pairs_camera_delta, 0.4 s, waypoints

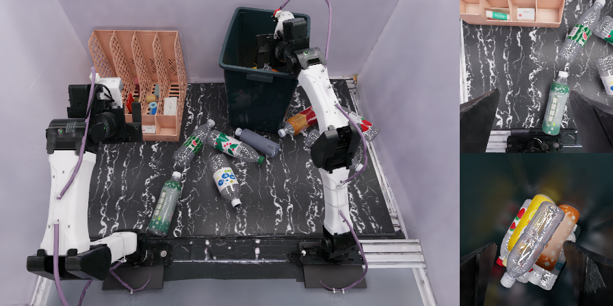R 133 -329 965, -32 -45 83, 94 -22 25, 82. L -292 -58 771, -1 -24 97, 100 -1 0, 88. Camera 947, 0 -51 -86

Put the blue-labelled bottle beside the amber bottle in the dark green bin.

R: position x=+22 y=-37 z=-107 rotation rx=+15.4 ry=-1.0 rz=-6.7 grip=+6 | L: position x=+0 y=+0 z=+0 rotation rx=+0.1 ry=+0.0 rz=+0.0 grip=+1
